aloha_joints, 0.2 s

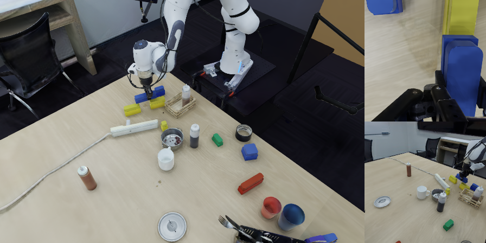R joints -13 32 -3 -123 1 155 0, 539 -148 94, -2 -1 -100, 30 95 -1, 31. Camera 1091 795 1122, -42 -49 -76, -76 65 0
[-0.222, 0.553, -0.044, -2.148, 0.020, 2.708, 0.006, 0.36]

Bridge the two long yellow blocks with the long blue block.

[-0.228, 0.612, -0.031, -2.102, 0.042, 2.734, 0.017, 0.00]
